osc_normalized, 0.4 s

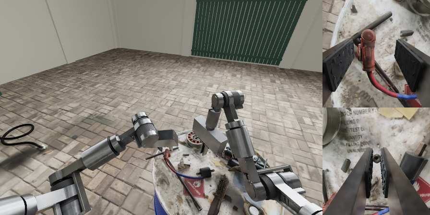R 568 -218 79, 8 -1 -100, -88 -47 -7, 8. L 584 -33 85, 36 -31 -88, -18 -95 26, 47. Base. Camera 55 -2 688, 83 -1 -55, -1 -100 0

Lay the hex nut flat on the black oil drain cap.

[0.003, 0.001, 0.087, 0.000, -0.031, -0.071, 1.00, 0.000, 0.000, 0.000, 0.000, 0.000, 0.000, 0.01, 0.000, 0.000, 0.000]
